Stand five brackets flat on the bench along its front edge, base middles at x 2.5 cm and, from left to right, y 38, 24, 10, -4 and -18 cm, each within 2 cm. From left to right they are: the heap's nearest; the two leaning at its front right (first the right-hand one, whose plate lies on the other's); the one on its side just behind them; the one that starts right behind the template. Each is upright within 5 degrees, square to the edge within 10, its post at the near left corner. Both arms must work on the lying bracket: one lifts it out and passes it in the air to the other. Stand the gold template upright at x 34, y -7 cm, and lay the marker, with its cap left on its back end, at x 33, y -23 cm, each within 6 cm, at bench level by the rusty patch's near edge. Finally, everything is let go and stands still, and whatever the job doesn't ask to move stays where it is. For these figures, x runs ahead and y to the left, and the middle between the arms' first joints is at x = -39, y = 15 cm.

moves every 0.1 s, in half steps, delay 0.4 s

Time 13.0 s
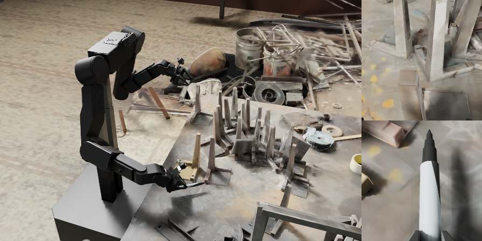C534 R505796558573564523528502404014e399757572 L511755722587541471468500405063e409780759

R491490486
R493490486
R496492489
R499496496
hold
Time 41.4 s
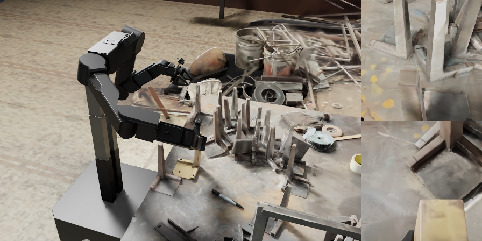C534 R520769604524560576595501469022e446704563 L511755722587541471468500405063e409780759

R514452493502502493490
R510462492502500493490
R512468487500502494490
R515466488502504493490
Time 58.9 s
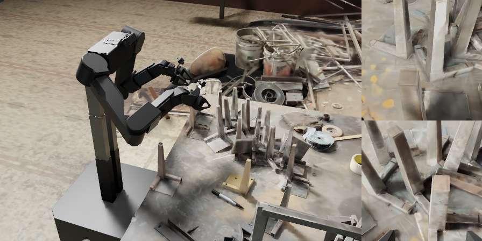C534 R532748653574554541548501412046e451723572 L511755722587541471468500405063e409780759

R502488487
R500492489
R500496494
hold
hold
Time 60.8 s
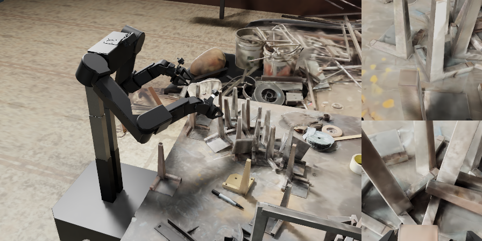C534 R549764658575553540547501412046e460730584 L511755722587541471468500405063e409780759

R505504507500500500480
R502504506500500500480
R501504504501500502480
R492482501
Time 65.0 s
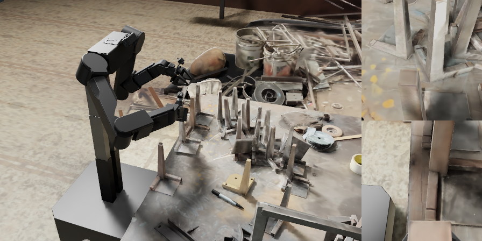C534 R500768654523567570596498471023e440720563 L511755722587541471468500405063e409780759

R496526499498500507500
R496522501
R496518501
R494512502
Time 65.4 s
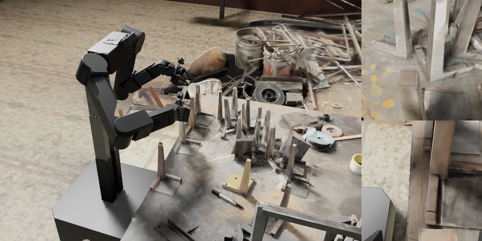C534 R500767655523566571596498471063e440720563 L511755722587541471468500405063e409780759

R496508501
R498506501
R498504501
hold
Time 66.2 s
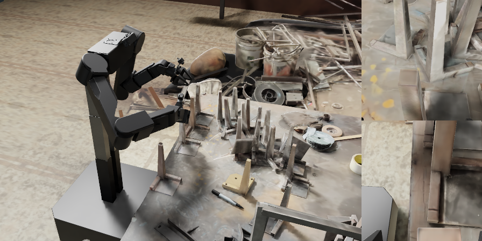C534 R500769655522567571596499471063e440720563 L511755722587541471468500405063e409780759

R512468415501518502495
R537474389499532503494
R569480401501540502486
R597484414501546504490
R610482427502548506489
R614480438502548506494e522514513
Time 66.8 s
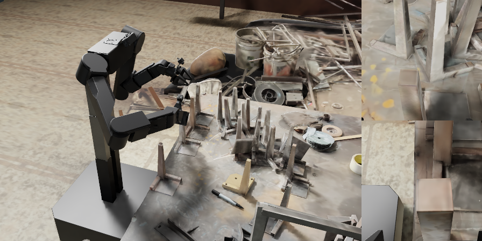C534 R498767647522567571594504467060e436718560 L511755722587541471468500405063e409780759

R614478455503546503500e533520522
R611480460508546504500
R603492455505542509500
R610486450505542507500
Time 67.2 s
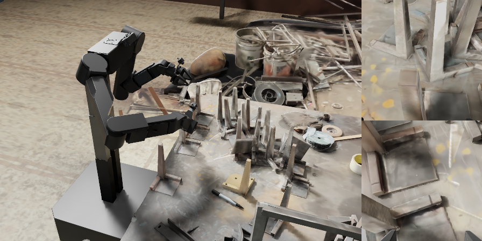C534 R515767630539569561578510438043e435716559 L511755722587541471468500405063e409780759

R612476451505540502500
R610470452504536501500e555504540
R594476454503530501500e548504538
R581478458504526501500
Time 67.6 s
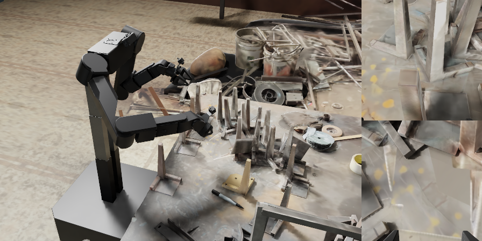C534 R536768623551571549554517418041e443720565 L511755722587541471468500405063e409780759

R556482465503518501500
R544478469499514498500
R525478480501508497500
R514478491
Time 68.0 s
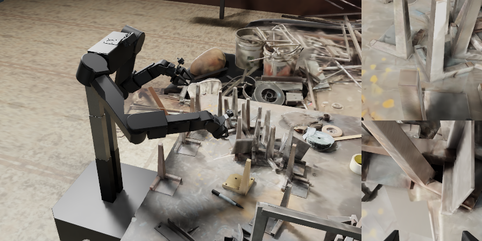C534 R554767616558571539535521409041e453721572 L511755722587541471468500405063e409780759

R510478492
R509478495
R509478495
R509476497
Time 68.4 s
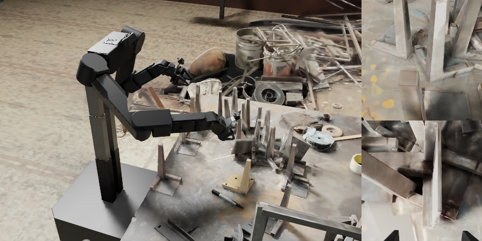C534 R560767613560573534528521406041e457720575 L511755722587541471468500405063e409780759

R508480497
R504488499
hold
hold
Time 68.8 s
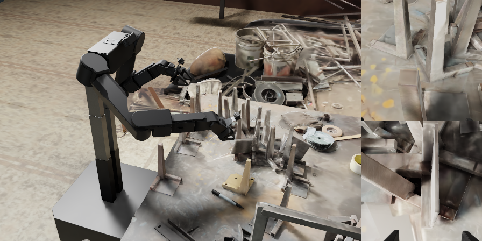C534 R560766612560572534527522406041e457720575 L511755722587541471468500405063e409780759

hold
R513524506
R524550513503502501500
R529572517504506505500
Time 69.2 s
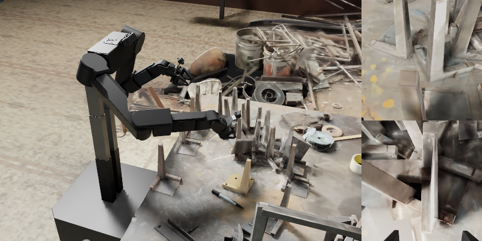C534 R561764612561571534527522406041e457719576 L511755722587541471468500405063e409780759

R527584516502504506500
R520584508501504508500
R518576502499506509500
R513554500498504505500
R508542499496502506500
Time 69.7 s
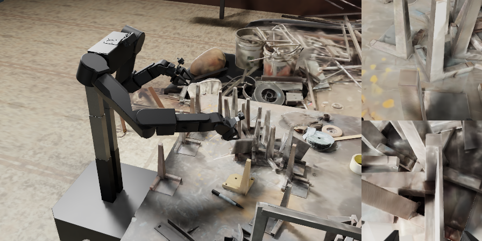C534 R567769616563569537527524407041e462721581 L511755722587541471468500405063e409780759

R501528496
R497520492
R496514495496500501460
R495514493496500501460
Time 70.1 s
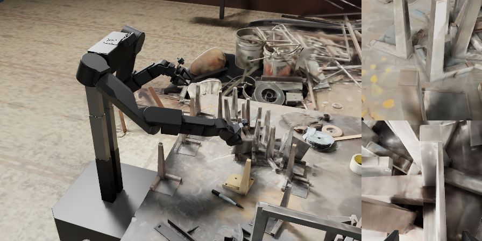C534 R571779618561570537525526407041e468723589 L511755722587541471468500405063e409780759

R494514496498500501475
R496512499498500501495
R496508499
R496508499
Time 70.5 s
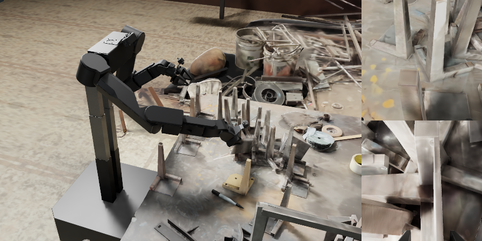C534 R572780618561571536524526407015e469723591 L511755722587541471468500405063e409780759

R496508499
R503490501
R510472503
R510462505
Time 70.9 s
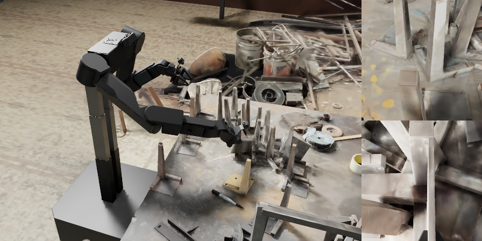C534 R572781617561571535524526406004e469723591 L511755722587541471468500405063e409780759

R510452505
R512454509502498495497
R511458513504496492497
R513462508504498492497
R513462508504498492497
R513462506504498492497
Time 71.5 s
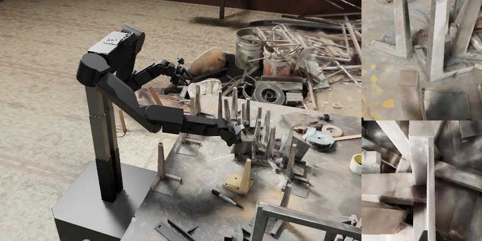C534 R571780617559574533522524406003e469722591 L511755722587541471468500405063e409780759

R513462506504498492497
R514464503502498493497
R510472499
R507486495e497504499
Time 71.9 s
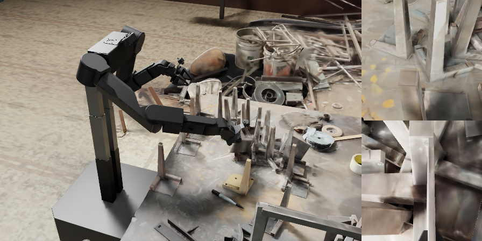C534 R571780618558574534523525406003e469722591 L511755722587541471468500405063e409780759

R502494499
hold
R498508505
R498506505
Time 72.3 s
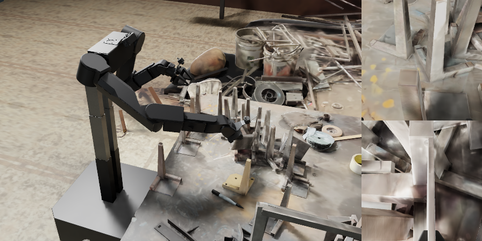C534 R573775618560572535525524406003e470720591 L511755722587541471468500405063e409780759

R498506501
R499504498
hold
hold
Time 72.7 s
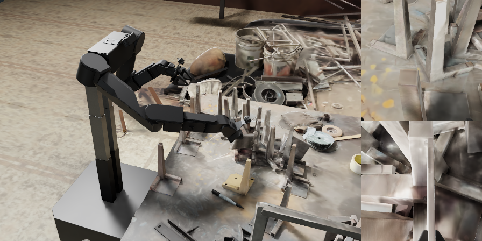C534 R573774618560572535525525406003e469721590 L511755722587541471468500405063e409780759

hold
hold
R503500480
R506500464501502497497
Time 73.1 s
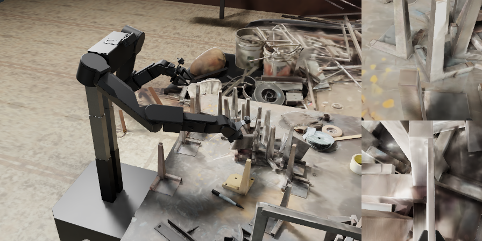C534 R573775618560572535525525406003e469721590 L511755722587541471468500405063e409780759

R512496449501506496497
R515488446501506496497
R517476445500504494497 L499490479509514488500
R518470445501506491497 L500478460517526475500
R514456455503506484497 L503476448523534470496
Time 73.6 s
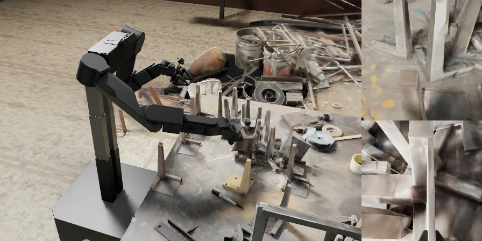C534 R573776615561571536526525407003e469721590 L511755722587541471468500405063e410780760

R507444461504506482497 L503476442525538468500
R498422475503502480497 L505478443528538467494
R494414477504504482497 L506476445526538465500
R492406496503500486497 L506474445526540465500
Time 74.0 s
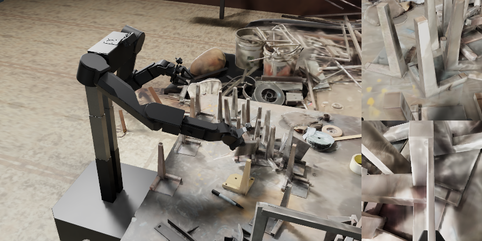C534 R574774605565568535524525406003e469719589 L511750716587531463458512410062e412779764

R495406515503496490497e475492471 L507478449526538465500
R476394515501492491497e462494460 L509474448525538463500e584484532
R458382502503496490497 L507478449526538465500e588480526
R430392493501490496497 L510476450526536465500
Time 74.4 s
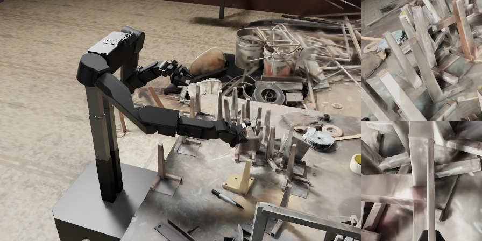C534 R574762597573560532521525405003e463718581 L511744704580518443441541430056e422776774

R416410485496488499497 L508478450528536465500
R414418514493472505497 L506474447525538463500
R417414547492456507497 L508474446525538463500
R431416567492452507497 L510474445526538465500
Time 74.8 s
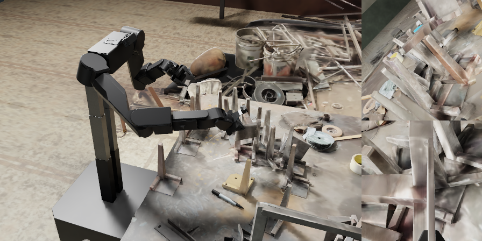C534 R568744598573558535524526407003e456716573 L512738693565510425440568458056e439772780

R438422575492454507497e503472497 L508472446526536465500
R448446563492464507497e506480500 L508474452521530469500
R457458553498474505497 L506480457519526476500
R470466540495480504497 L506492470514518485500
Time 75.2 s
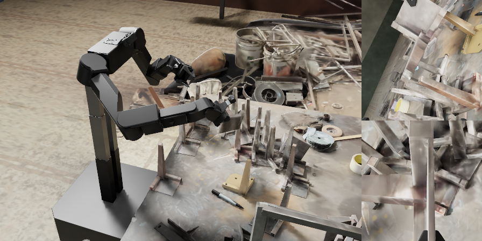C534 R550732600559566547541526412003e445711564 L512733682544510411454588488056e460765783

R480472533496484501497 L508492480509512488500
R492488518498494501497 L506502492505504496500
R498498513e502482499 L504504499
R500500511e502484499 L503504501
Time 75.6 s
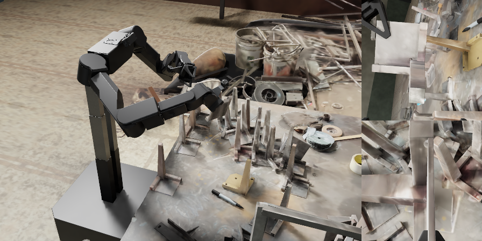C534 R539722611543571556559526423003e446707563 L512727672527516405474596509056e478757780

R497498503 L503506501
R498496501 L503504501
L503506501
L503504501
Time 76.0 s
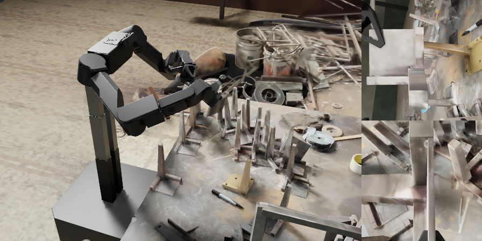C534 R538720614540571558562525426003e446705563 L512727671523517404477597512056e482754779

L502504499
hold
hold
hold
hold
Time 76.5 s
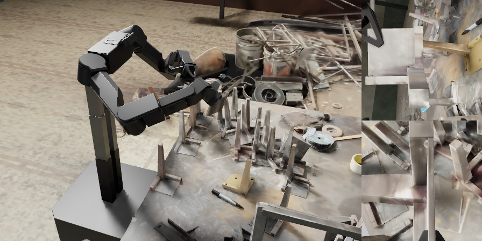C534 R538720615540572558563525426003e447704563 L513727671524518404477597512056e483754779

L515508476
L530514453499500503500
L533512433494502506500
L538510429494502506500
L527514439496502508500
L524508447
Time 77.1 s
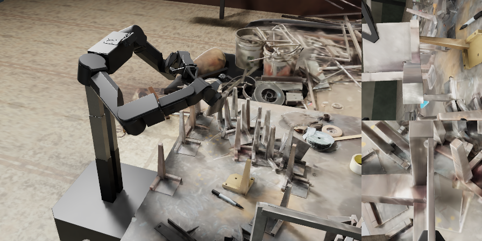C534 R538720615539572558563525426003e446704563 L515729669525519405478597514056e484754777

L509504461
L504500469
L500496483
L499494490
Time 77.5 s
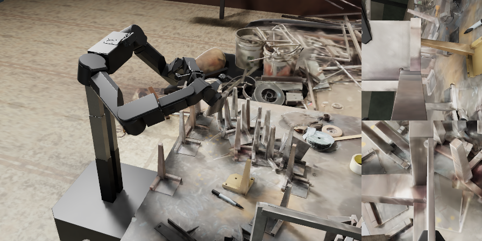C534 R538720614539572558563525426003e446704563 L522732657524518405475596511056e489757766

L498492494497502499460
L498490494497502499460
L498492494497502499460
L496498495498502501479
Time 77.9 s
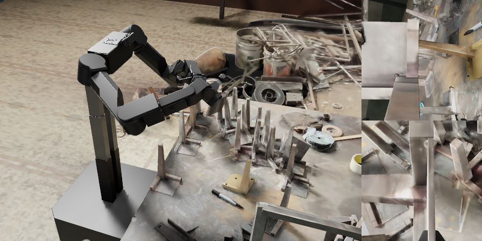C534 R538720614539572558563525426003e446704563 L523733653524518405474596511056e490757762

L497500497498502501480
L497500497498502501480
L497500497
L495500498
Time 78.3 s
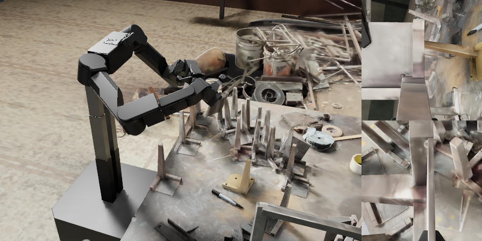C534 R538720614539572557562525426004e446704563 L523732652524517404475596510021e491757762

L497500497
L497498499
hold
hold
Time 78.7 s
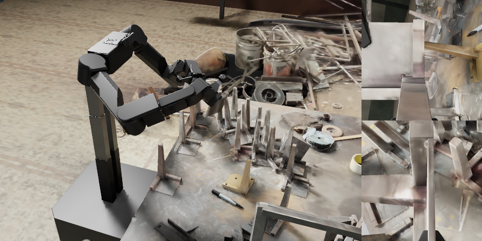C534 R538720614539572557562525426003e446704563 L524732652524516404475596510021e491757762

R501500502500498500537
R501500502500500500537
R501508497499500503527
R498528501498500507507 L506478504494496496490
R497526499498500507500 L508470504495496493490
R497522499 L503476503
R497520499 L501480502
R487492481 L501486502
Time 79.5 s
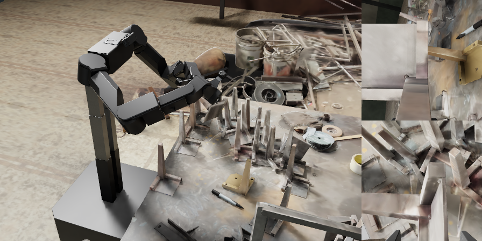C534 R538716614542570558563524426039e446703563 L522736652522520404472595513020e490758762

R476464462 L502494499
R470444434
R466432410500504494500e447448466
R470442392500506494500e444448469
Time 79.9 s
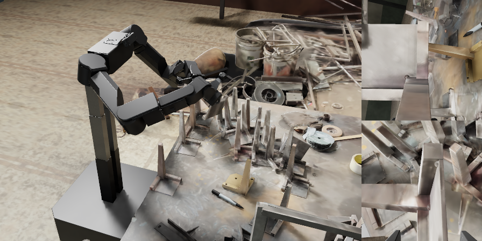C534 R537718614540571558563525427039e446703563 L523733652523518404474596511020e490758762

R471468377495508498500
R478484391501508502500
R481486405501506502500
R487480428e478464491
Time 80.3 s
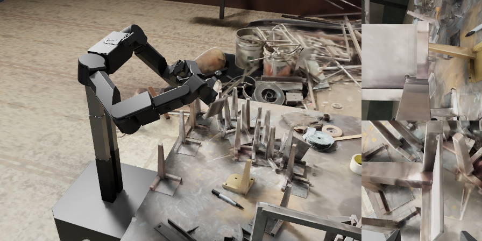C534 R531710604538571560565526429039e440699559 L523733652524517404474596511020e491757762

R491476444501506496500e478456493
R492486460496506499500
R497494480
R500494494
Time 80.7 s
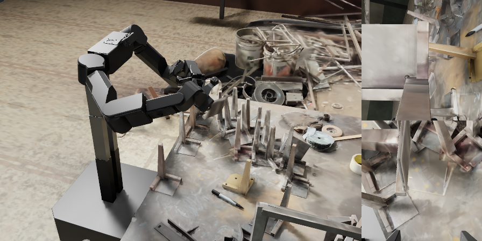C534 R526709587537571559565526428039e434695556 L523733652524517404474596511020e491757762

R499490496
R499490496
R499490496
R499490496
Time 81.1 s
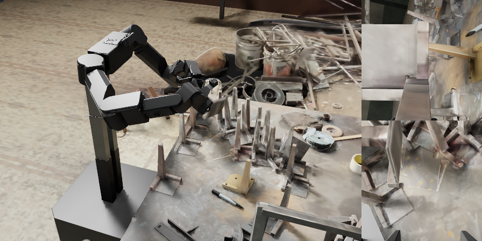C534 R525707581539572558563525427039e432690555 L523733652524517404474596511020e491757762

R499494496
R499498496
hold
hold
hold
